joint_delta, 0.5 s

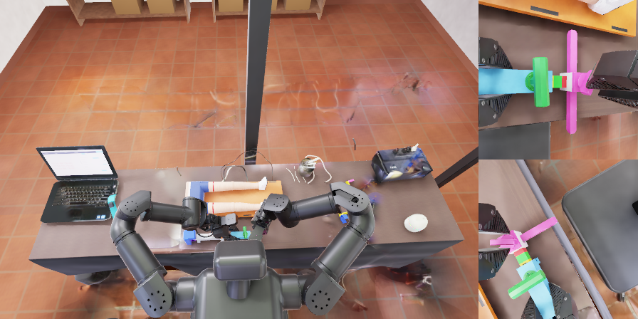R joints -121 -45 132 -140 -14 24 60, 295 -116 95, -1 -1 -100, 48 88 -1, 18. L joints -107 39 -132 -125 76 26 -3, 295 -3 23, 0 -50 -86, -100 -1 1, 30. Camera -82 -1 1339, 53 -2 -84, -4 -100 0

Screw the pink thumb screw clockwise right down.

R436469455490445477559536 L500500500500500500500489
